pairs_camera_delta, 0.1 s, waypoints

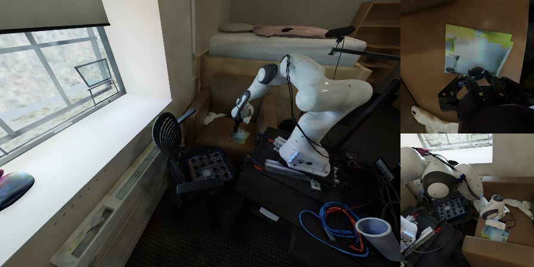R 347 -28 1385, 0 77 64, -46 57 -68, 45. Camera 618, 0 -76 -65

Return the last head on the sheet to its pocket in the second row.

position x=-16 y=-16 z=-52 rotation rx=+0.4 ry=+0.3 rz=+0.3 grip=-19
